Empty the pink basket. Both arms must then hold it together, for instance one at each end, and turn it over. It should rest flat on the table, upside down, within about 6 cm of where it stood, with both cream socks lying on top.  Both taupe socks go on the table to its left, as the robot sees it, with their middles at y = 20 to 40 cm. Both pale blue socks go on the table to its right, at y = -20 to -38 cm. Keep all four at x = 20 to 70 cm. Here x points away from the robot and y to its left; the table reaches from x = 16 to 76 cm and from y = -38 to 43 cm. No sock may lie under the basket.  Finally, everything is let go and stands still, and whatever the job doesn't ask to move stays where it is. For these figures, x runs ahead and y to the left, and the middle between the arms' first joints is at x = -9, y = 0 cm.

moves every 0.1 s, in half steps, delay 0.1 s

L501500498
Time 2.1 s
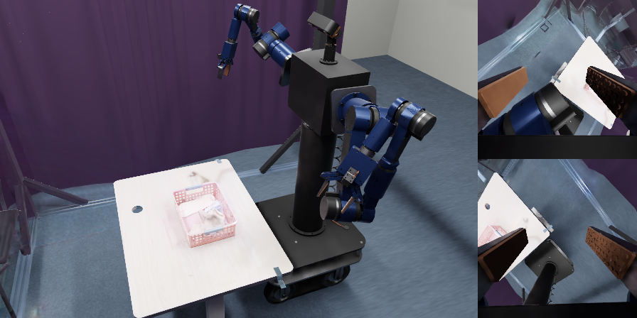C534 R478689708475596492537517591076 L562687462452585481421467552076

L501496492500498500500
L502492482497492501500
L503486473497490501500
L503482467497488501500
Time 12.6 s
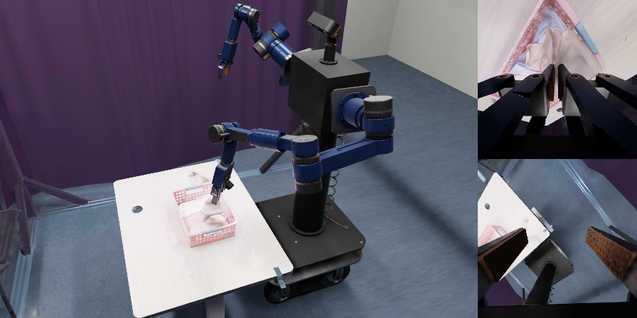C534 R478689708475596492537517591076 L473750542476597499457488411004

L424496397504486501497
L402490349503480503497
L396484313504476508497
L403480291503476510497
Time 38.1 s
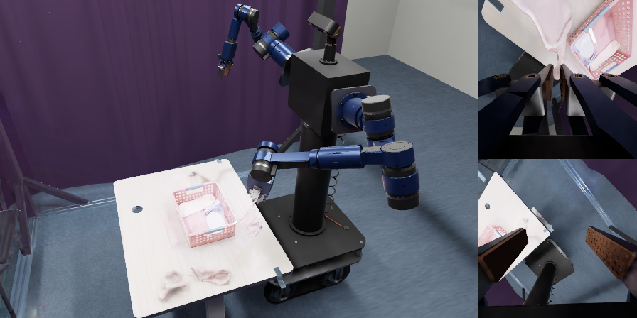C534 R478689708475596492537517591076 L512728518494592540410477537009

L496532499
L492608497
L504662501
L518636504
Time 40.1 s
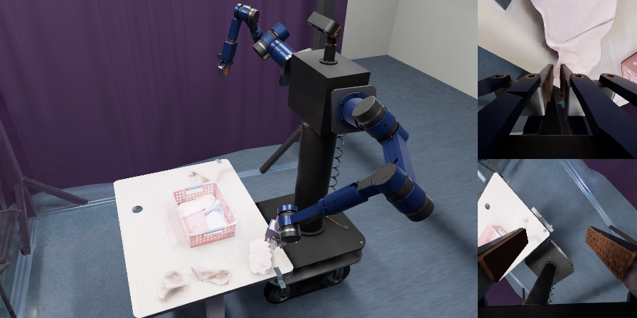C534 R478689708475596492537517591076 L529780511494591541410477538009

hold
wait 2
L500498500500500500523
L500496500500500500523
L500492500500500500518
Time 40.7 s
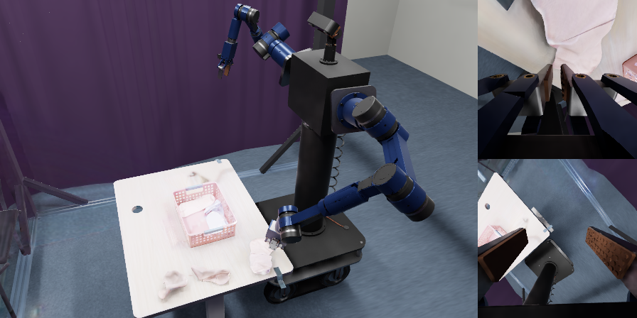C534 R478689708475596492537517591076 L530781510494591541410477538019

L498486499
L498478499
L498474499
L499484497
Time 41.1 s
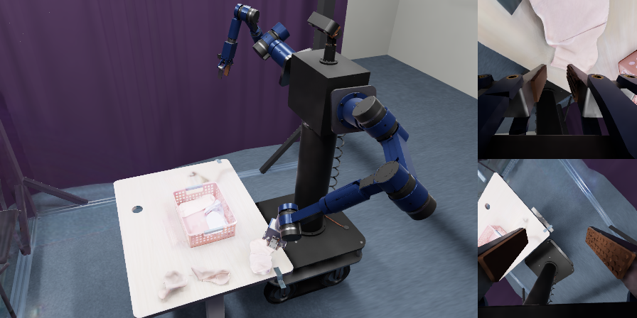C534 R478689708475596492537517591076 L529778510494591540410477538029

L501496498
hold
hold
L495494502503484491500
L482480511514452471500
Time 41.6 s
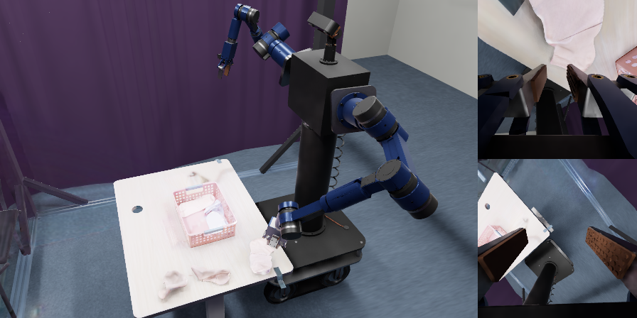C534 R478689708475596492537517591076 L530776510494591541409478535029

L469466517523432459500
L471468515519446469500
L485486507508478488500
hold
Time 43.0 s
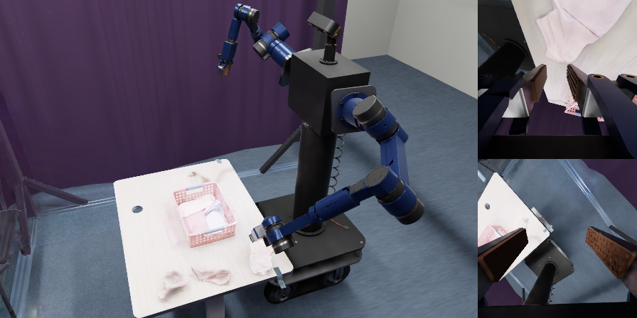C534 R478689708475596492537517591076 L515770516495578562413527459029

L421496519533430454500
L417494513535432453500
L413490508537436454500
L411488501538440458500
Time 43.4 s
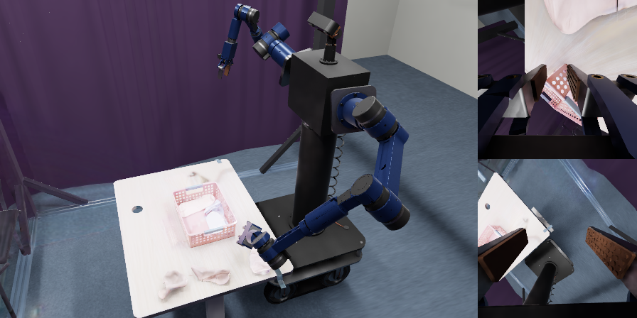C534 R478689708475596492537517591076 L498769519484563576459566437029

L413490493536444464500
L422488492533452467500
L436488488528462474500
L455492491521474482500
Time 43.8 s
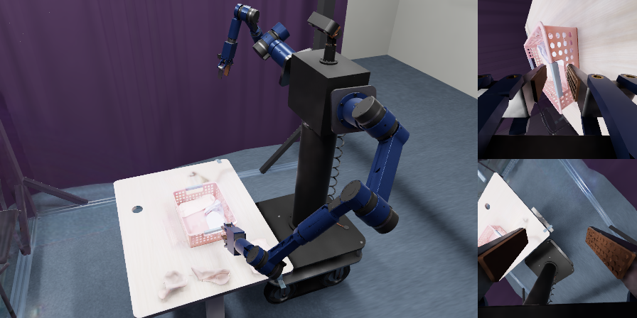C534 R478689708475596492537517591076 L480766517467549581504586450029

L474496495512486489500
L490498499506494496500
hold
hold
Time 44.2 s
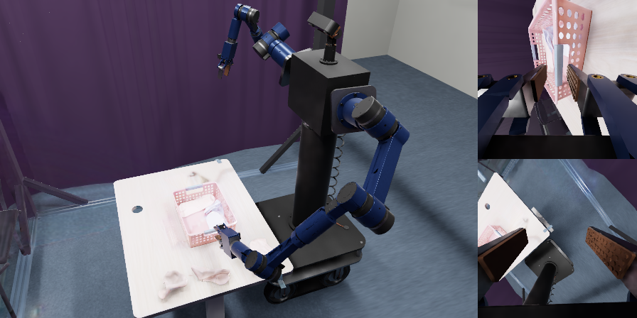C534 R478689708475596492537517591076 L475765516463544582515590458029

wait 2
L490512518
L471528551
L469530563
L488514536
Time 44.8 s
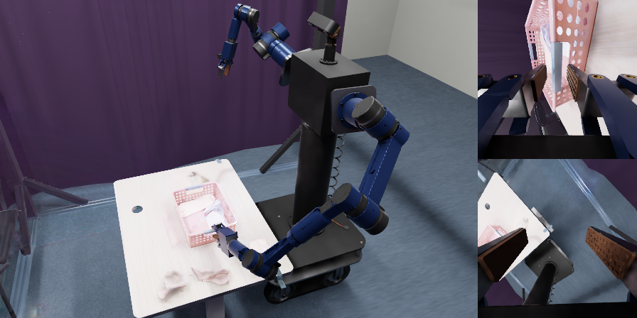C534 R478689708475596492537517591076 L472769523463544582515590458029

L499502510
hold
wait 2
L500500500500500500495
L500500500500500500495
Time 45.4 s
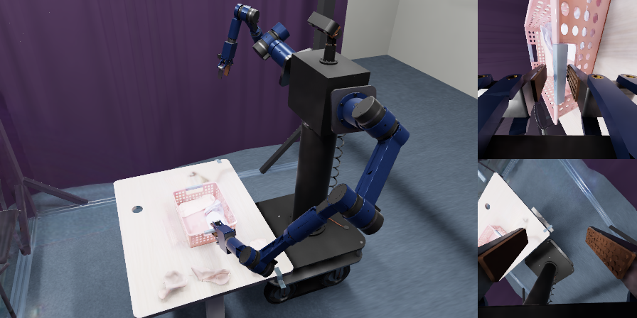C534 R478689708475596492537517591076 L471770526463544582515590459029

L500500500500500500492
L500500500500500500492
L500500500500500500492
L501500498500500500492
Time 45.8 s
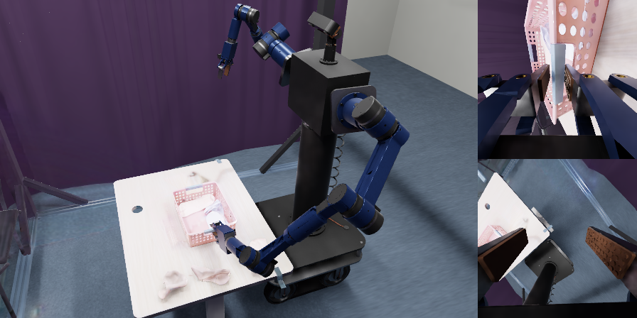C534 R478689708475596492537517591076 L471770526463544582515590459018

L500500500500500500493
L500500500500500500495
L500500500500500500495
L500500500500500500506
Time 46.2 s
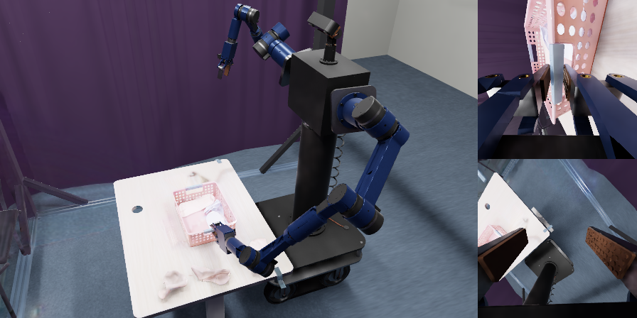C534 R478689708475596492537517591076 L471770526463544582515590459017

hold
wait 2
L495500515
L486500542
L485500543
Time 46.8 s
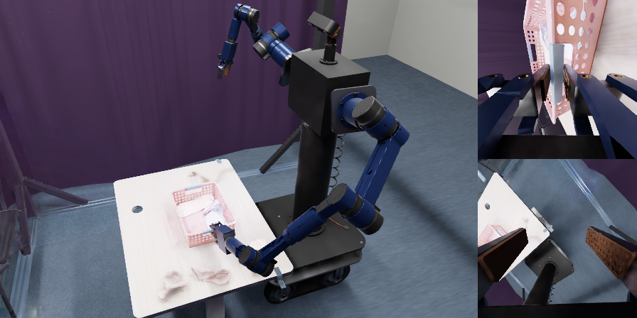C534 R478689708475596492537517591076 L469771527462545581515589458017

L493498525
L499498508
hold
hold
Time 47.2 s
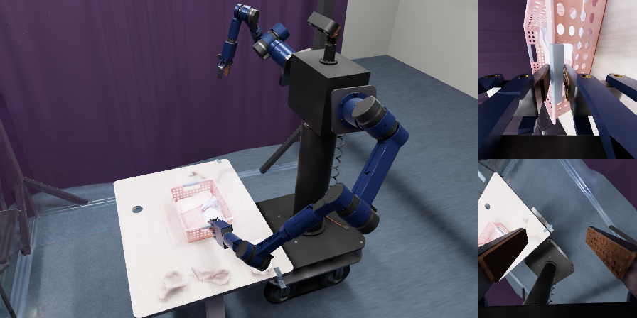C534 R478689708475596492537517591076 L468770532463544582515590458017

hold
R497498501
R490494503502500501500
R479490505505502504500
R468484508506502506500
R457478508508500507500
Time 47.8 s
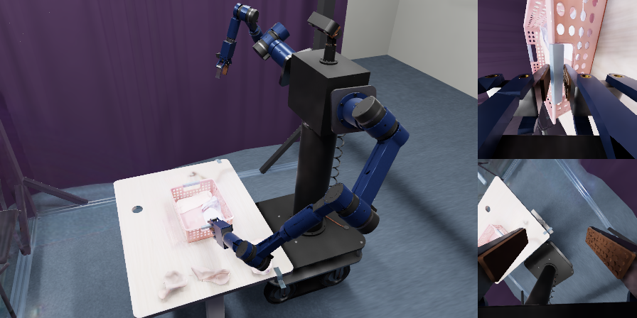C534 R475687709472596495537516592076 L468770532463544582515590458017

R447474507510500508500
R437472504510500508500
R429468497512498508500
R422468488516496510500
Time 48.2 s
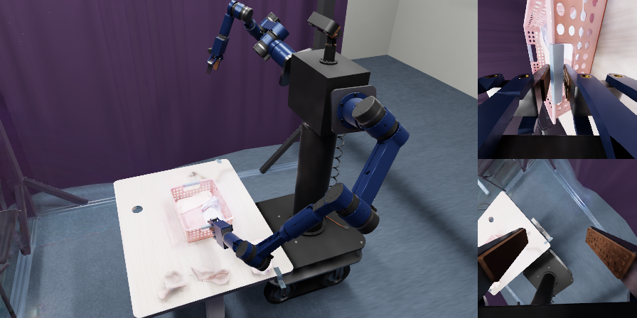C534 R462681710466594501536512593076 L468770532463544582515590458017

R415470477515494512500
R411472463515490512500
R408480449515488512500
R405490431515486512500
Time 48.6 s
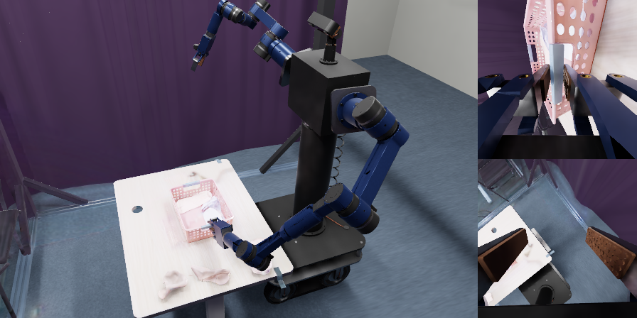C534 R443674703457590509530505595076 L468770532463544582515590458017

R409502415514484509500
R413514396514480509500
R421532381513478506500
R432548366511474506500
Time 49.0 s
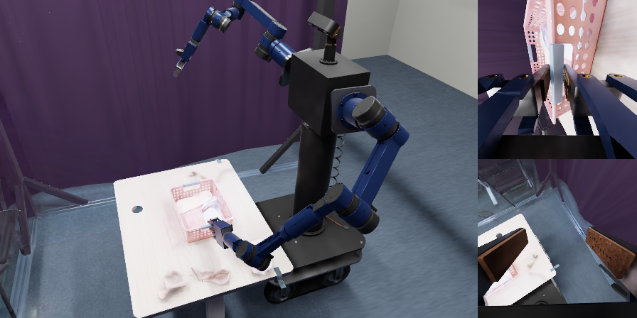C534 R422675683448585511518498598076 L468770532463544582515590458017

R446566358509472505500
R464584348508470503500
R481598343506470500500
R501610339505470498500
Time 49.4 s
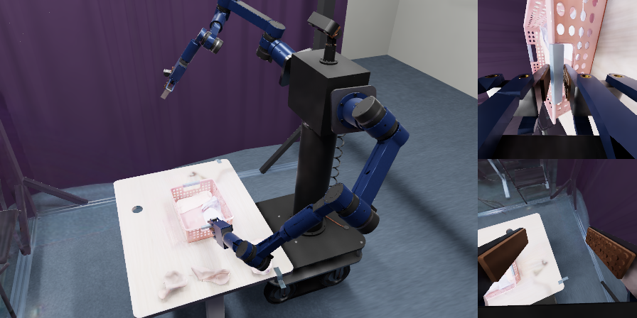C534 R411689652443582504497493600076 L468770532463544582515590458017

R520618344501470496500
R541622347500470494500
R556622358498472493500
R573620364498472493500
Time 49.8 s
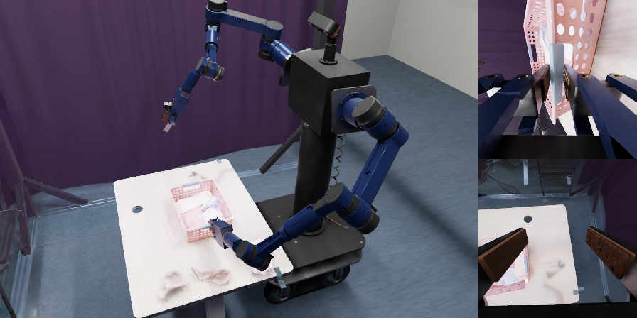C534 R415713618446584492475493597076 L468770532463544582515590458017

R584616375497472490500
R589604389495476490500
R590592404497480490500
R588580416497482490500
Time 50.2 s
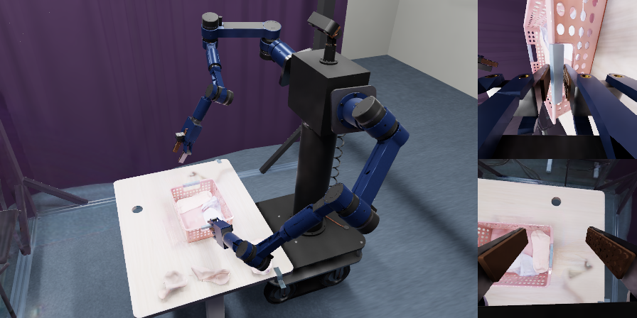C534 R432736592454586480457498590076 L468770532463544582515590458017

R579564432494484492500
R566550449496488494500
R548536466498492495500
R530520481499494497500
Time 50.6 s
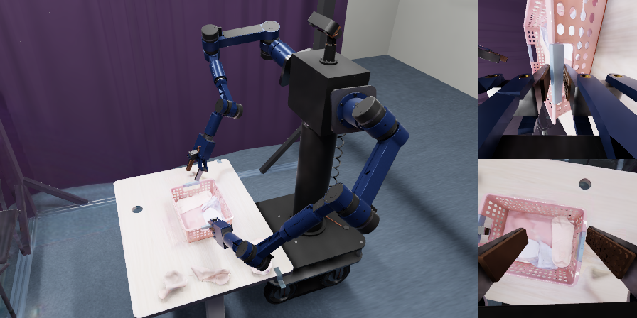C534 R447749578461588472448504585076 L468770532463544582515590458017

R511506493
hold
hold
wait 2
R500500500500500500460
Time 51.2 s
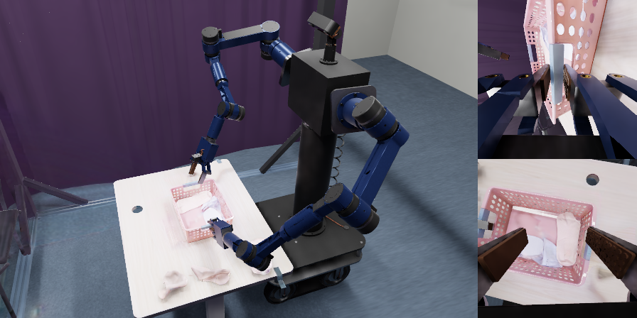C534 R449750577462588471446504584076 L468770532463544582515590458017

R500500500500500500460
R500500500500500500463
R500500500500500500482
hold
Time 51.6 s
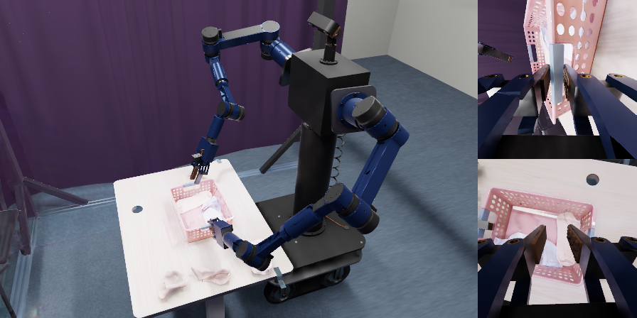C534 R449750577462588471446504584028 L468770532463544582515590458017

hold
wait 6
R497514497
R486552487
R479594482498500499500
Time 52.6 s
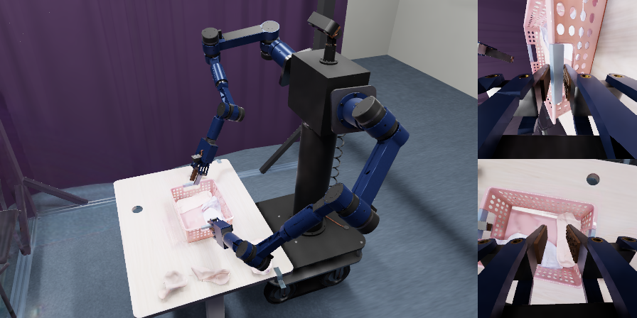C534 R448753576462588471446504584027 L468770532463544582515590458017

R479622488
R488630498
R498614506503500499500
R502574507
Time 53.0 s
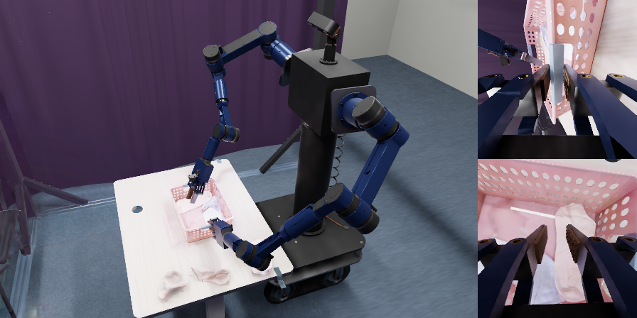C534 R444777573462588470446505584027 L468770532463544582515590458017

R503530503
R502506501
hold
hold
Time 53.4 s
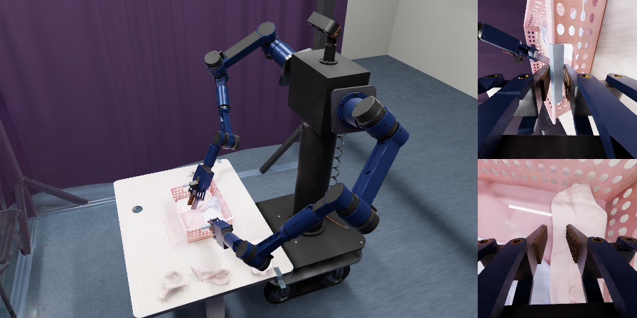C534 R444784574462588471446505584027 L468770532463544582515590458017

hold
R500500500500498500472
R500500500500498500472
R500500500500500500484
R500500500500500500492
